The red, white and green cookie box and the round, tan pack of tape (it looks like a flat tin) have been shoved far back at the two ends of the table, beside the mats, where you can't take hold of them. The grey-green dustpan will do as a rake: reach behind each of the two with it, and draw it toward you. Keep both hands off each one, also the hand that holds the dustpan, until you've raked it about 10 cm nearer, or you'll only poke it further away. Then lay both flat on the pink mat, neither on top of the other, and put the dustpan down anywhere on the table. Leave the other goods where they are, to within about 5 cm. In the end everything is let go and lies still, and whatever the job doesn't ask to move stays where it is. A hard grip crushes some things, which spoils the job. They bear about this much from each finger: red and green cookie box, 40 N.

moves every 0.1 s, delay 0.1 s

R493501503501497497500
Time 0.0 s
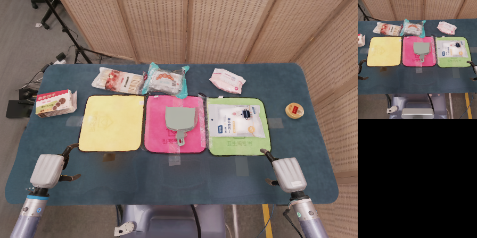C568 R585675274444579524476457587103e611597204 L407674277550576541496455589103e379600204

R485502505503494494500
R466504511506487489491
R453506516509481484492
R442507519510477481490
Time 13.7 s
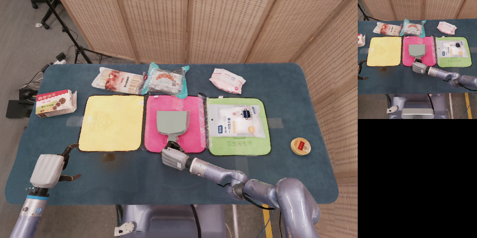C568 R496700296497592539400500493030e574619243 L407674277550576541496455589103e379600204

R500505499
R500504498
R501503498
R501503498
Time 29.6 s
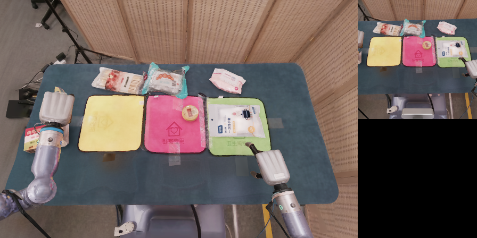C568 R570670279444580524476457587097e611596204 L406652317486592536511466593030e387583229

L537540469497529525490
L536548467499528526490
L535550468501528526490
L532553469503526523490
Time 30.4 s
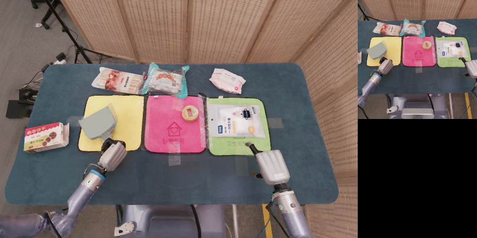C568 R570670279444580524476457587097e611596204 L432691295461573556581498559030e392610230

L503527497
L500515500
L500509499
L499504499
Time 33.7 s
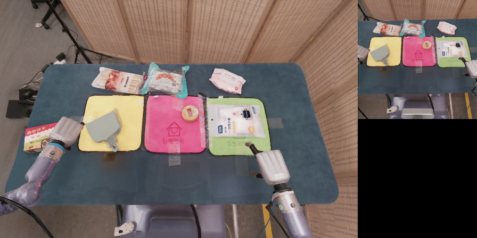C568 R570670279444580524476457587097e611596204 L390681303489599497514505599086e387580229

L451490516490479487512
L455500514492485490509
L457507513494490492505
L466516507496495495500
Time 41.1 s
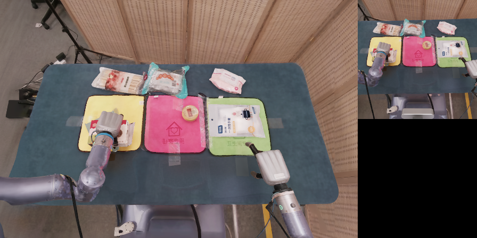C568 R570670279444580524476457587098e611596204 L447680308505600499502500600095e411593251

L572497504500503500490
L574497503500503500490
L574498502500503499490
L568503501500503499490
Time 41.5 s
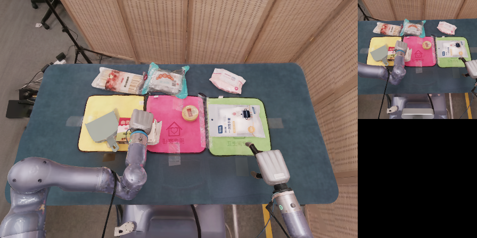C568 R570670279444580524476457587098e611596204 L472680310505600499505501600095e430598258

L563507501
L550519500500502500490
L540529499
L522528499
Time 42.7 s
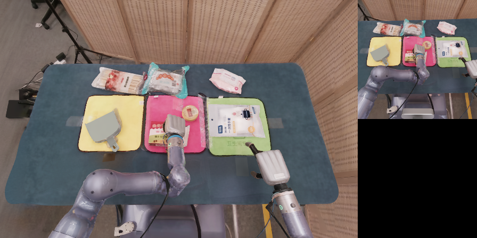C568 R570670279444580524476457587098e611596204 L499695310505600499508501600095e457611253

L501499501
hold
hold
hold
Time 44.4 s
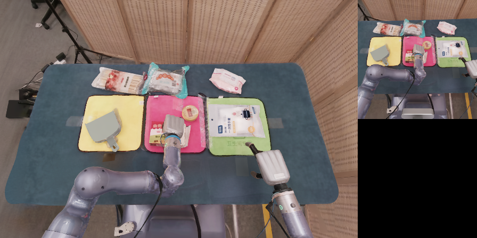C568 R570670279444580524476457587098e611596204 L500694310518598498508500600097e450611254

L496501501498500476500
L496501501498500476500
L496502500498501475500
L497502500498501475500
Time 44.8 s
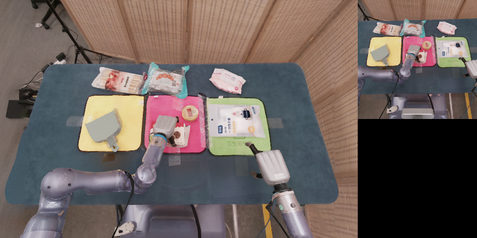C568 R570670279444580524476457587098e611596204 L499694311552585496507500600097e430615252

L497497499498501476500
L498492499498501476500
L500488499498501475500
L500487499498501475500
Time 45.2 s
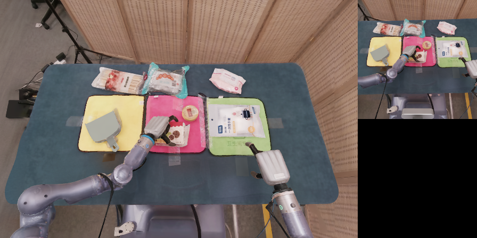C568 R570670279444580524476457587098e611596204 L498692311580559494507500600097e416624241

L499488498498501476500
L499489497498501478500
L498495497499500485500
L498498497501502491500e497487515
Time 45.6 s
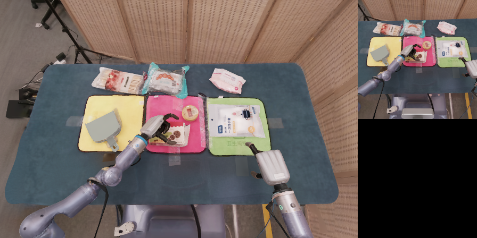C568 R570670279444580524476457587098e611596204 L498686311595529494506502600097e413635227

L498486495503503498500e489490504
L495474496503502503500
L473472492503496505500
L453481485506493510500
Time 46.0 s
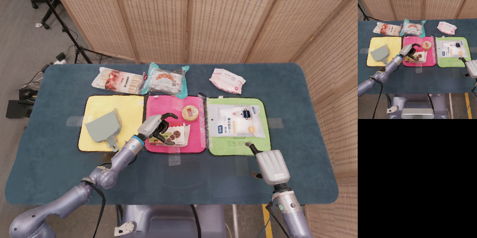C568 R570670279444580524476457587098e611596204 L496679309595530493509496600097e407632226

L438487479507491512500e455474471
L432493477508491515500
L433495477510492517500
L434495477510492517500
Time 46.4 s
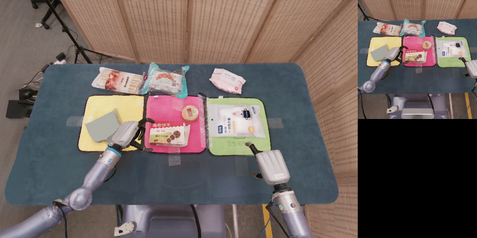C568 R570670279444580524476457587098e611596204 L472674301587549508500484599097e392624213

L434495476511492518500
L434494476511492518500
L436494476511493518500e488476461
L438494476511493518500e491476466
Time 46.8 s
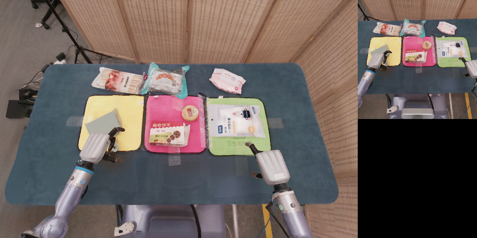C568 R570670279444580524476457587098e611596204 L445671291570567526496468595097e384616195

L448496480509494515500
L457497484507495512500
L472498489504497508500
L483499493503498505500
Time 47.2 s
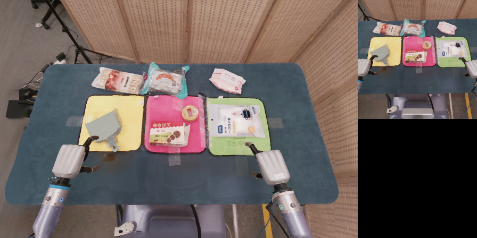C568 R570670279444580524476457587098e611596204 L425669283553575539496456590097e382609184

L492499497
L497501499
hold
hold
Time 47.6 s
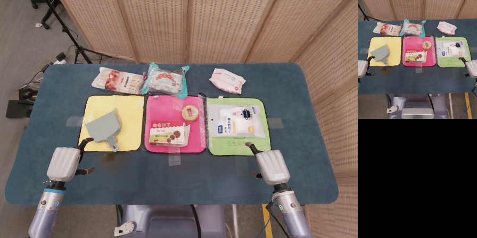C568 R570670279444580524476457587098e611596204 L422669282550576541497454589097e382608183

hold
hold
hold
hold
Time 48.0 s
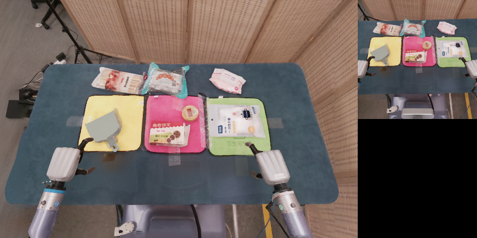C568 R570670279444580524476457587098e611596204 L422669282550576541497454589097e382608183

hold
hold
hold
hold
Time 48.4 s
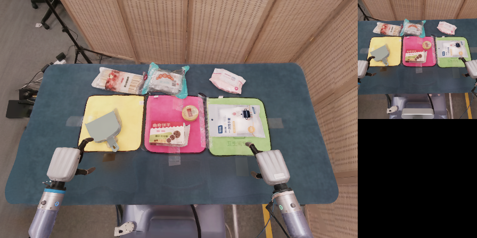C568 R570670279444580524476457587098e611596204 L422669282550576541496454589097e382608183

hold
hold
hold
hold
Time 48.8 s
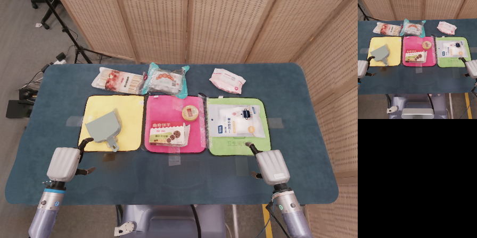C568 R570670279444580524476457587098e611596204 L422669282550576541496454589097e382608183

done
